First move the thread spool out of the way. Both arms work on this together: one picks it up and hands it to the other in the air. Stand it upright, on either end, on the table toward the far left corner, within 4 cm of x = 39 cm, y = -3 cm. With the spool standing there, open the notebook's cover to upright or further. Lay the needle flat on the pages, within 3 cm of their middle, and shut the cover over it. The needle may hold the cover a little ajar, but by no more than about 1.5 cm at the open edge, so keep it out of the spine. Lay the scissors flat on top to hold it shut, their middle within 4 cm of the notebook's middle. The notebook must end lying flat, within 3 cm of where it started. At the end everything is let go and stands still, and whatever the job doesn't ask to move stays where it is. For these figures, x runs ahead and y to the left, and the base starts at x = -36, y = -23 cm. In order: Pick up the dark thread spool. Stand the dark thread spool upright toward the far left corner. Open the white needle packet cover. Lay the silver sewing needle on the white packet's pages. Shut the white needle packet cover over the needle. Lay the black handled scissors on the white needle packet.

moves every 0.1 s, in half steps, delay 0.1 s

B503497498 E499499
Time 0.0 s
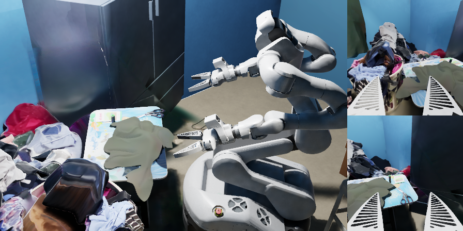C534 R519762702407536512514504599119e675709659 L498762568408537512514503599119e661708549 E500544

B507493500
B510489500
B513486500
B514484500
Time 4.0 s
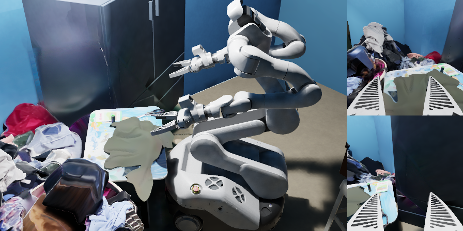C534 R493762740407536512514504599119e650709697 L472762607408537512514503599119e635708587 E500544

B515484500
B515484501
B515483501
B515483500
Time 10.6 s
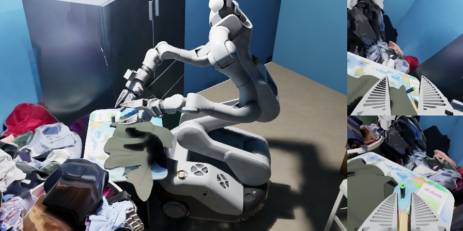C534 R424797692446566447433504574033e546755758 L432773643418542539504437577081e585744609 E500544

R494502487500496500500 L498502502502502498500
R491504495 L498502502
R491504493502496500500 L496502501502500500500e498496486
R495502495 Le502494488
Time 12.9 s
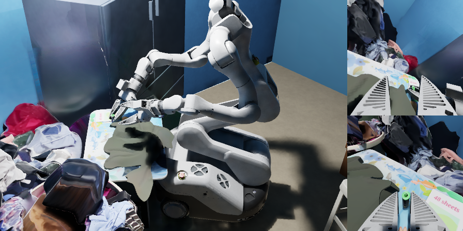C534 R416806682449566445430505571028e537754753 L432774644418541540504435576081e585744608 E500544

R497500505500502502492
R497500505500500500492
R497500505500500500492
R497500505500500500492
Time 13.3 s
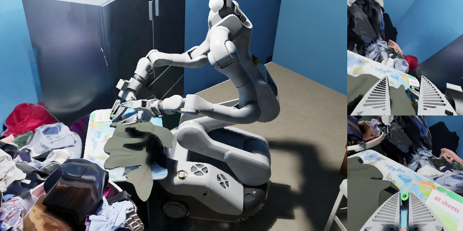C534 R416806682449566445430505571019e537754753 L432774644418541540504435576081e585744608 E500544

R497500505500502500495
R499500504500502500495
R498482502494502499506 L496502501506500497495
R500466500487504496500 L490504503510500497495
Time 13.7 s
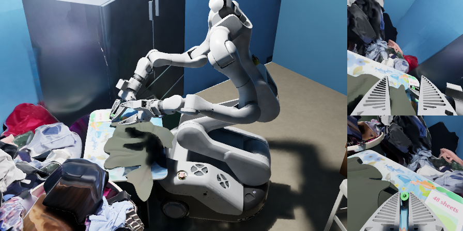C534 R415805683448565445431506572019e537754752 L432774644419542541504434575079e584744607 E500544

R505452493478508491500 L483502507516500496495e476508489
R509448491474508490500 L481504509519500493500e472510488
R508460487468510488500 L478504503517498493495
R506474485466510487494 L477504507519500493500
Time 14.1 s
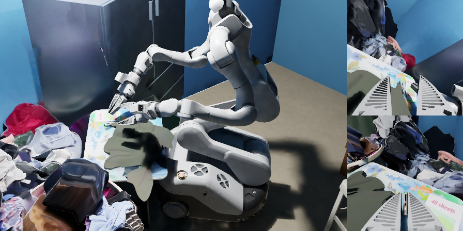C534 R414794683447558438437522574014e538754750 L429776646420540545500426567071e579746606 E500544

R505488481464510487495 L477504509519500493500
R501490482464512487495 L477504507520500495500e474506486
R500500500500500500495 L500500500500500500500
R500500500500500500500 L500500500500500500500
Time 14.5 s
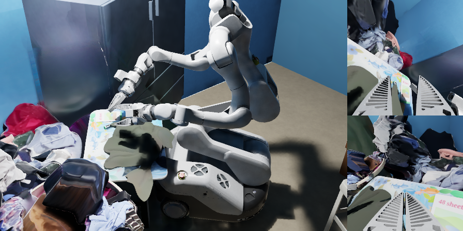C534 R414792682447551432443538573000e539755746 L426777647422539548497420560069e575748606 E500544

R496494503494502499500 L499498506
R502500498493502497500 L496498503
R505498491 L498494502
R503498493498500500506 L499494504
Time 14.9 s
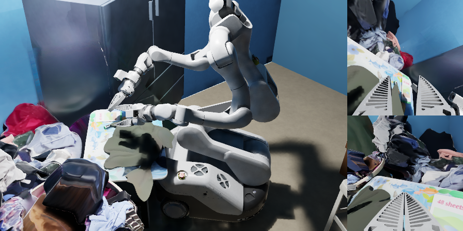C534 R413792682446549432444540573000e539755746 L426778647422539549496419559069e575748605 E500544

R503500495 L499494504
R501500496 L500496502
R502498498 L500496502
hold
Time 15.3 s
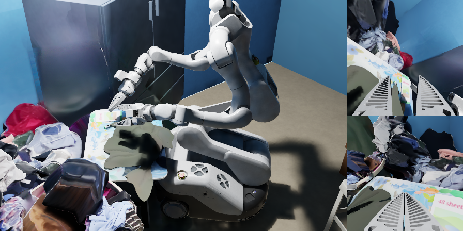C534 R413792682446549431444540572000e540755746 L426777647422538549497419558069e575748605 E500544

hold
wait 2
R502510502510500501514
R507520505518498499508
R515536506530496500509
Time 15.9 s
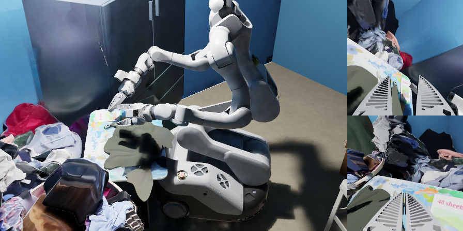C534 R414794682447552434443536574009e540755746 L426777647422538549497419558069e575748605 E500544

R512540512535498501505
R507524507522500501500
R505520509520500501511
R507524507522498501510
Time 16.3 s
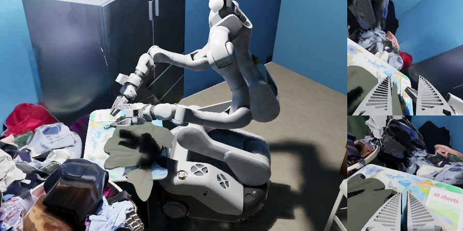C534 R416800683447563444443522579017e539755746 L426777647422538549497419558069e575748605 E500544

R507522507520498499505
R503518510518500499500
R503514508514500500507
R503510504510498501507
